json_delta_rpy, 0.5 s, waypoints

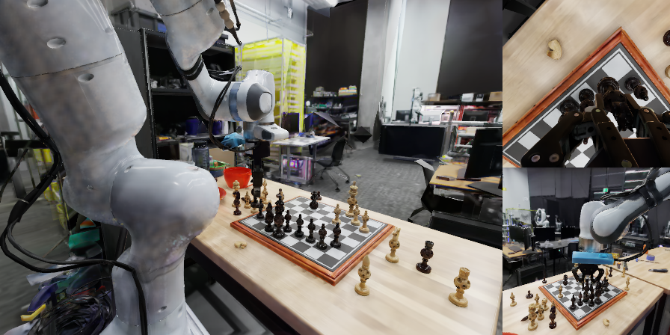R 371 132 134, -1 3 -100, 67 74 1, 25. Camera -109 -381 387, 65 72 -24, 75 -67 0

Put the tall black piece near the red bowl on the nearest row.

{"arm": {"position": {"x": 6.8, "y": -5.9, "z": -3.2}, "rotation": {"roll": -1.8, "pitch": -0.6, "yaw": -2.2}, "grip": 0.00}}
